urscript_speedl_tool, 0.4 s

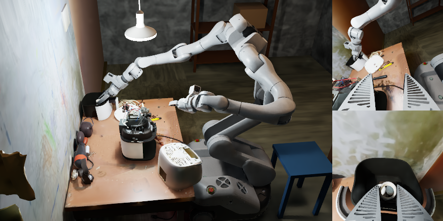R -440 1182 1849, -72 69 5, 6 -1 100, 44. L 65 1004 1505, -35 58 73, 90 42 9, 83. Camera 1269, 0 56 83, 100 0 0

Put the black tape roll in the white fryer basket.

speedl(in_tool([-0.012, -0.003, 0.053, 0.00, 0.00, 0.00]), a=5) # right
rq_move(173) # right
speedl(in_tool([0.000, 0.000, 0.000, 0.00, 0.00, 0.00]), a=5) # left
rq_move(74) # left
